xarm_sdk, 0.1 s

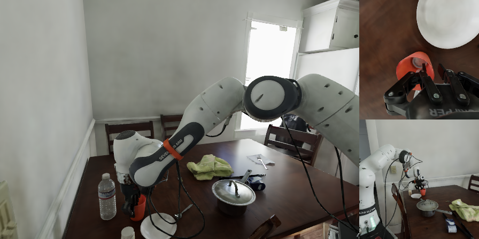R 698 189 58, 7 -13 -99, -50 86 -15, 35. Camera 179 566 581, 61 -77 -22, -78 -62 3
arm.set_servo_cartesian([698.5, 189.2, 58.2, -171.4, -0.4, -150.0])
arm.set_gripper_position(330)

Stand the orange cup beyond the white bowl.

arm.set_servo_cartesian([698.6, 189.3, 69.1, -171.3, -0.4, -149.9])
arm.set_gripper_position(325)
